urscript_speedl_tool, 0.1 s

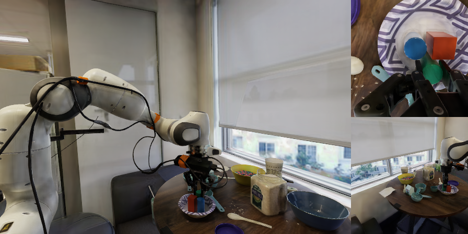R 87 379 685, -2 100 -1, -84 -1 54, 30. Camera 439, 0 7 100, 100 3 0

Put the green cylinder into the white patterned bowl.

speedl(in_tool([0.000, 0.000, 0.000, 0.00, 0.00, 0.00]), a=5)
rq_move(254)
